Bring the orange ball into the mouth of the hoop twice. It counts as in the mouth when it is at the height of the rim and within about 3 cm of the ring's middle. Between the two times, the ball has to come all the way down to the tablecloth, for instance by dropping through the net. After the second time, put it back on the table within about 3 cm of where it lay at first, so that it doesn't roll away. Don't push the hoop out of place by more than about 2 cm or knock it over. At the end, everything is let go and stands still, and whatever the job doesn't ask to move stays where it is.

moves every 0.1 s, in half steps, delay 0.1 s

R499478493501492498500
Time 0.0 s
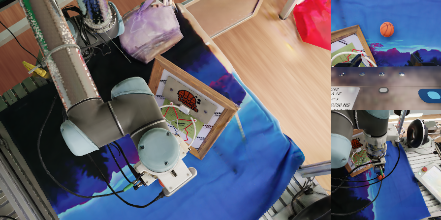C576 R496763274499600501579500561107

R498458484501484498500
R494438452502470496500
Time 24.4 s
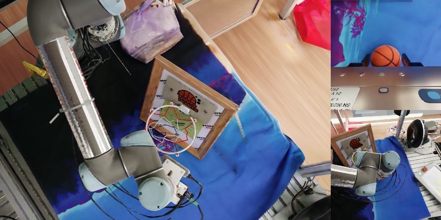C576 R501813266510598514418500557079

R494452493500500500518
R492414488500500500506
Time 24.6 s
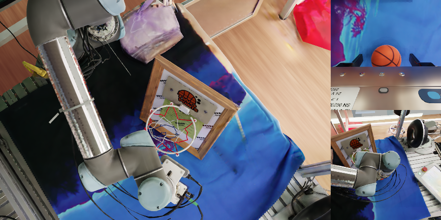C576 R500810266510598514418500557106

R491394485
R489392485
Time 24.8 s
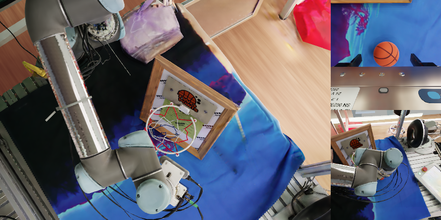C576 R500801265510598514418500557106

R489402485
R493444491
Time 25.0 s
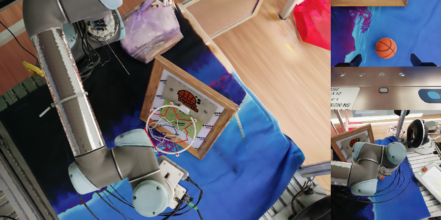C576 R499792263510598514418500557106

R497474497
hold
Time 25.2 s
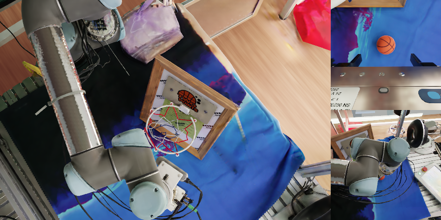C576 R498789263510598514418501557106

hold
hold
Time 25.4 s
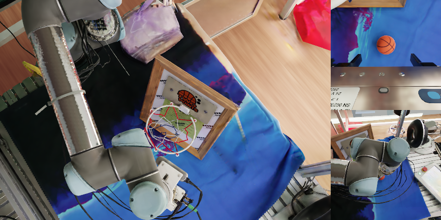C576 R498789263510598514418501557106

hold
hold
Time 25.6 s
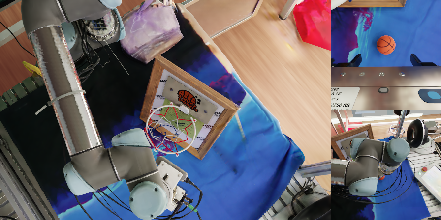C576 R498789263510599514418501557106

hold
hold
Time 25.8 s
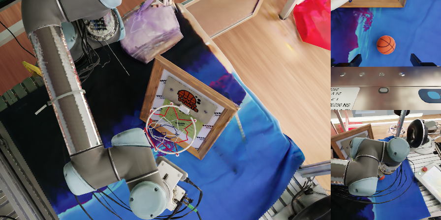C576 R498788263510599514418501557106

hold
hold
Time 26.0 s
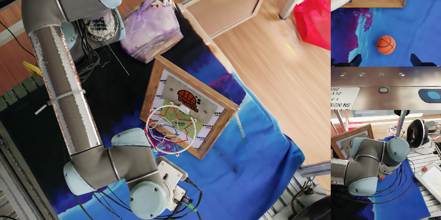C576 R498788263510598514418501557106

hold
hold
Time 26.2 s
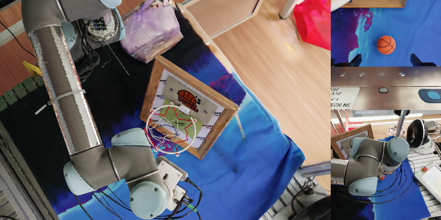C576 R498788263510598514418501557106

hold
hold
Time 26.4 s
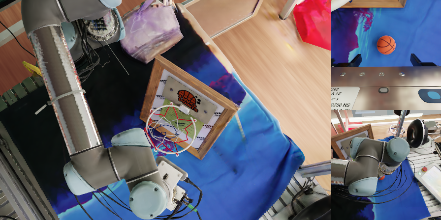C576 R498788263510598514418501557106

done
